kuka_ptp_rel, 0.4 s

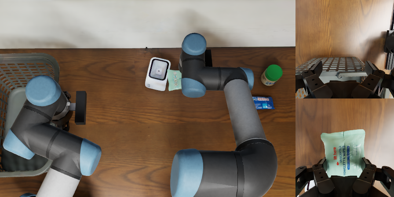R joints -182 -73 106 -123 -90 86, 561 -144 147, 0 -1 -100, -100 -2 0, 64. L joints -203 -116 113 -87 -90 67, 331 256 357, 0 0 -100, -100 -1 0, 85. Camera 44 9 1412, 32 0 -95, -1 -100 0

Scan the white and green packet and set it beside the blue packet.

R: PTP_REL {A1 -12.79, A2 -6.82, A3 9.75, A4 -2.93, A5 0.03, A6 -12.79}
R: GRIP(47.0)
L: GRIP(84.9)
